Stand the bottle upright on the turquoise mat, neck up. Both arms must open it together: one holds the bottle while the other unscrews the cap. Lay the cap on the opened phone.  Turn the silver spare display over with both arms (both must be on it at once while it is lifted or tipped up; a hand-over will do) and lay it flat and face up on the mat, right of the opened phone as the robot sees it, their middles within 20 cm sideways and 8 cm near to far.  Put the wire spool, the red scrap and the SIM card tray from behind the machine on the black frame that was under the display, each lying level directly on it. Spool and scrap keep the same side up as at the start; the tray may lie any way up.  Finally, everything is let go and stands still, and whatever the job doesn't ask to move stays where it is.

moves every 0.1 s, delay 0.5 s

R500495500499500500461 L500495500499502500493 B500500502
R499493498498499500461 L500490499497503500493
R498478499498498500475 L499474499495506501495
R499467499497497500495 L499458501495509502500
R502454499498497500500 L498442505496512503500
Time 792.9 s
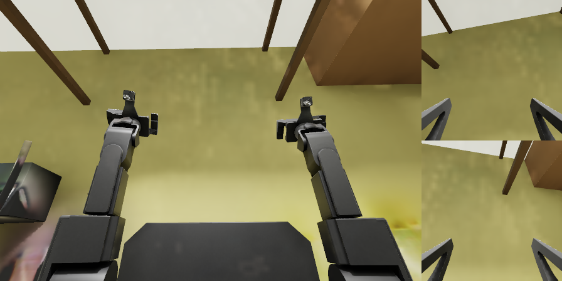C560 R573634349507556583599484503099e582607232 L440629351491551585599517500099e432607233

R504447499498497499500 L501436504494514503500
R503444498498496499500 L500434502494514504500
R502444496498496499500 L502436501493514503500
R503445494498497499500 L503439499492513503500
R502446492498497500500 L503440500493513503500
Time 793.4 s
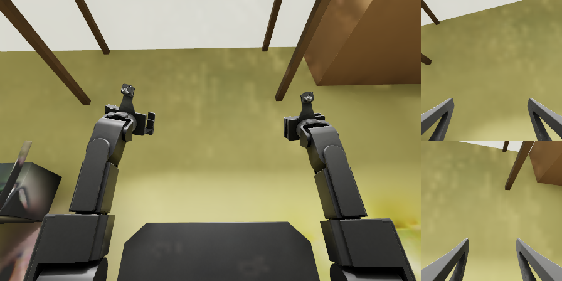C560 R572627346504564577599485507059e584607233 L442621348503566575597515483092e426604237

R501447491498496499500 L505442498493514503500e458456537
R502448490498496499500 L505445496492514503500e429423536
R502449489498496499500 L500448493490515508500
R502449488498497499500e566457525 L498448493490515509500
R501450487497497499500e607416531 L506449493490515505500e463402528
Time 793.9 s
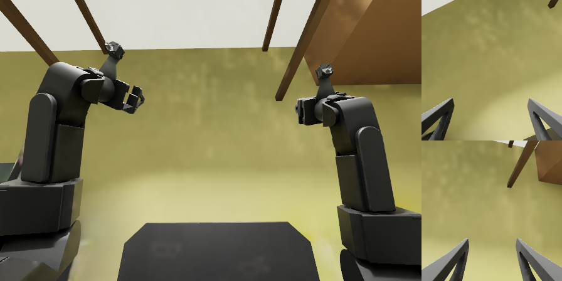C560 R572605342500572570598487514059e590603240 L444594345518580556589511456092e410590252

R507453482495493489500 L503454493490513506500
R502454481496493492500 L498455494489511506500
R492458480496492497500 L501455495488511504500e496410514
R495460478495493497500e532416517 L500454496489511505500e504407511
R501457479495495496500e526417511 L496453497490510506500
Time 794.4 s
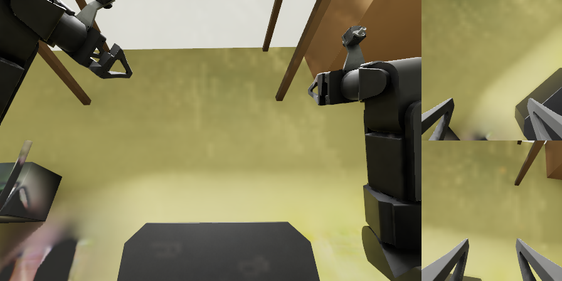C560 R571582337493577563598494518059e606588250 L449568340531590531572500430092e387552268

R502456479496496495500 L498455497489510505500
R498460479495496497500 L502456496488511504500e534408502
R498462477495495498500 L503454498490511506500e547406501
R502460478495496498500 L500470499490509507500
R503476486497498498500e505461490 L497488504495503505500
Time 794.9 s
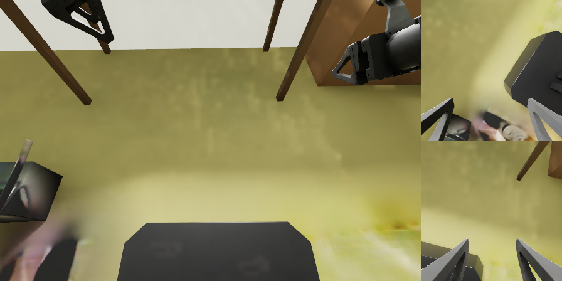C560 R571561328491583555596492527059e635545262 L453543333530595502551486415092e386507275

R504491496 L495500506497498504500
R502506495497500499500 L497495503498498500500
R502502495e502480495 L497492503
R502499495e502475495 L498492503
R503496492496500498500e501474495 L497490501e499490501
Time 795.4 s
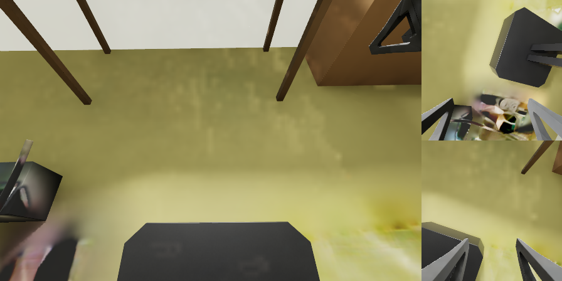C560 R570541319489587549594493534059e640518262 L457526329523595479532472410092e400472276

R501473486495499499500e501466493 L502487494498503501500e503486500
R502470490 L504489496
R503484496 L502494499
R502501496 L501496499498501500500
R502503496e501485496 L501498499
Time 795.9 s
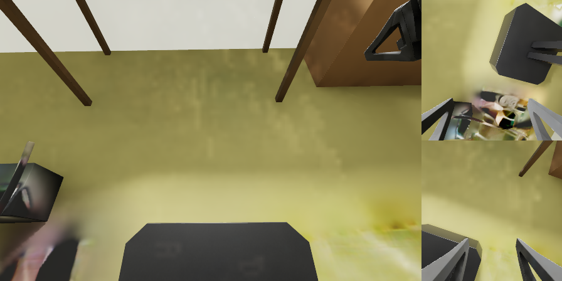C560 R569548317490587547594494533059e639515258 L455527329522595478532472410092e401471278

R503502494496500499500e501481496 L502496500e503489506
R503495494497500499500e501480496 L501496500496500500500e503489507
R502490497 L501497500496500501500
R502494495e501484498 L502498501496500500500e503490508
R502494495e501483497 L502493501e503488506
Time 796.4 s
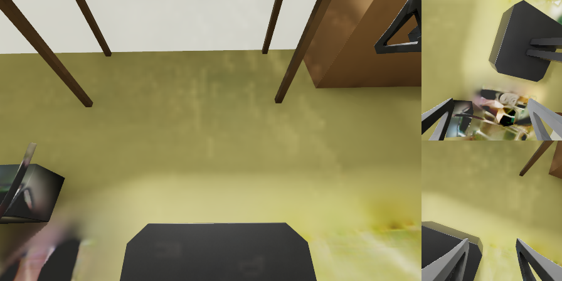C559 R568546316489588547594494533059e639511257 L455529329521595476529471409092e401472279

R502496494497500499500e501483498 L501491501e502487505
R503495495e501482497 L500488502e502486503
R502494496e501482497 L500488502e502485503
R502494496e501482498 L500488502e502485503
R500491499e500484499 L500488502e501487502
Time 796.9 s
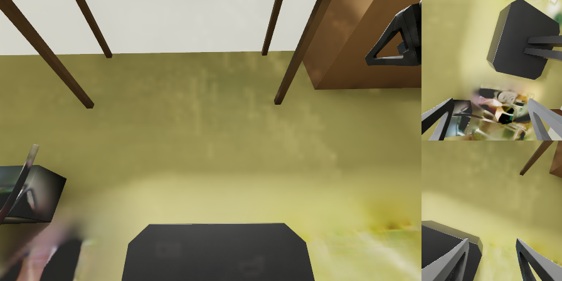C560 R571550321489588547594493534059e642511262 L458533333521594473529468410092e405474284

R500477490497499500500e501478494 L505491496499504501500e505485504
R500477491 L506494496498504501500e506486505
R500481501503499500500 L504496497497502502500
R500496501 L502497498497500501500
L501499499497500500500
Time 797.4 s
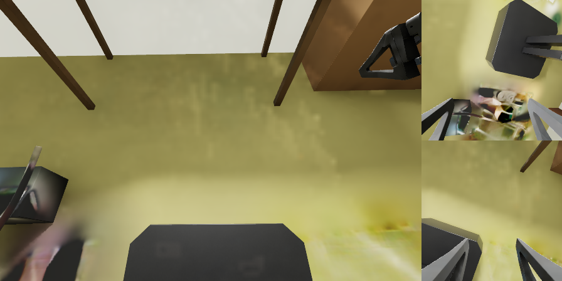C560 R568555312490589544594493535059e639511254 L454534324521594473529468410092e401475276

L501501499496501500500
L501501499496500500500
R500501498 L501501500496500500500
L501498500497500500500
L501497501
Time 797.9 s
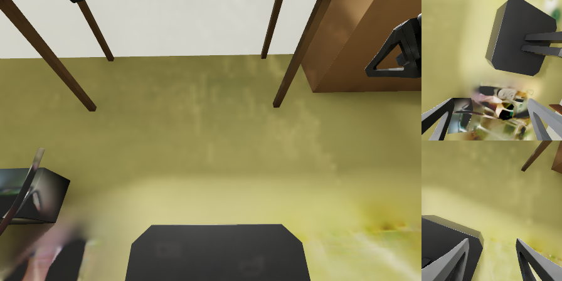C559 R567549316489590543593494536059e638506259 L454532329519594472527467409092e401472282

L501494502
L501493502
R500502498 L500493502
R500502498 L500493502
R500502498 L500493502
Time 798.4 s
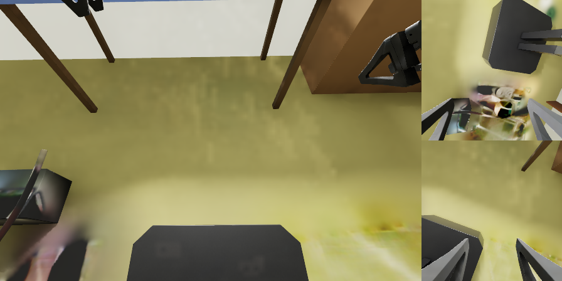C560 R571556313489590542593494536059e642510257 L458538326519593468525464410092e405476282

R500485490497499500500 L505496495498504501500
R500483491 L505499495498504501500
R498484501504499501500 L503500497497502501500
R499495503 L501500498497501501500e503492507
R500497499e500490502 L501499498496501501500e503491507
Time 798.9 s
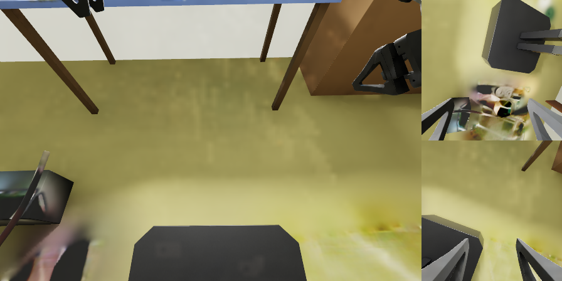C559 R569558315489590542593494536059e640509260 L456536328519593468524464410092e404474284

R500495499e500489502 L502495498497501500500e503489506
R499492500e500488502 L501492500498500500500e502488505
R499491501e500488502 L500492501e502488505
R499493500e500489502 L500494501497500500500e503490506
R499493501e500489502 L500492501e503489506
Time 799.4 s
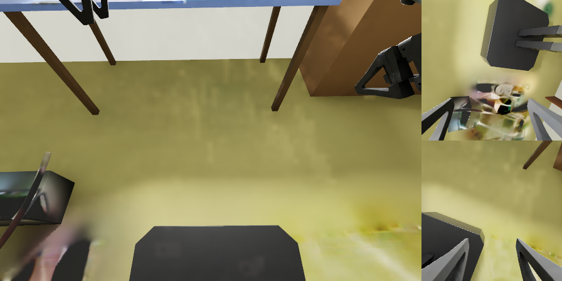C559 R569558313489591540593495537059e641509259 L457539327516592465521462410092e405475286

R499492501e499488502 L500490502e502487504
R499492501e499487502 L500486501e501485502
R500492501e499487502 L500485501e501484501
R500494500e499487503 L500485500e501484501
R500495500e499489502 L500485500e500486500
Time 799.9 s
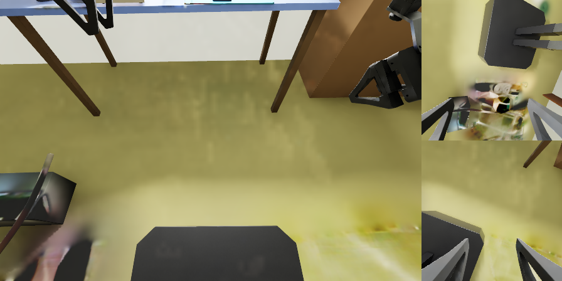C560 R573564310489591539593495537059e644513256 L461544324516591462520459411092e409478285

R500479491497499500500e501483497 L505488494499505501500e506483502
R499479492497499500500 L505491494499505501500
R499480501 L504493496498502501500
R499490503503500500500 L501495497
R500494500 L501494497497501500500e502490505
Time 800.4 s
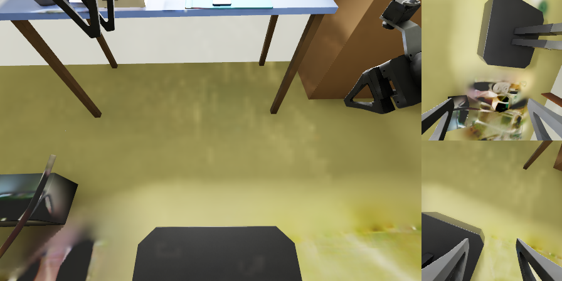C560 R571564311488591540593495537059e643512257 L459542326516591462520459411092e408476287

R499496499 L501495498497501500500e502490506
R499496497 L501495498497500500500e503490506
R499493499 L500492500498500500500e502488505
R499493500 L500491501e502488504
R499494499 L500491501e502488504
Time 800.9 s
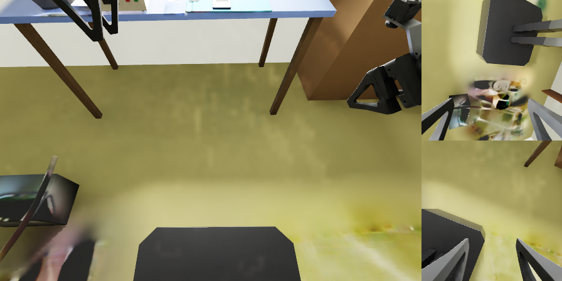C560 R569562309488592538593496538059e641511256 L458543324514591460517458411092e408476287

R499493500 L500488500e502486503
R499495500 L500486501e501486502
R499495500 L500486501
R499495501 L501486501e501486502
R499496502 L501486501
